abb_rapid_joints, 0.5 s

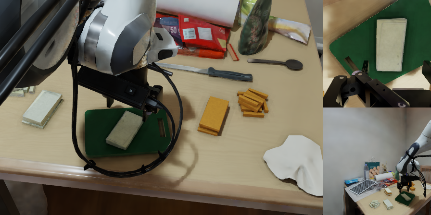R joints -8 31 -5 -114 6 145 3, 599 -134 60, 2 1 -100, 33 94 1, 82. Camera 22 -199 743, 66 -1 -75, 7 -99 8
MoveAbsJ [-7.6,31.3,-5.1,-113.8,6.4,145.5,2.8], vmax, fine, tool0;
g_MoveTo 81.7;

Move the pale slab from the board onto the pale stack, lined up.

MoveAbsJ [-6.6,29.9,-6.2,-115.3,5.7,144.4,3.5], vmax, fine, tool0;
g_MoveTo 81.6;
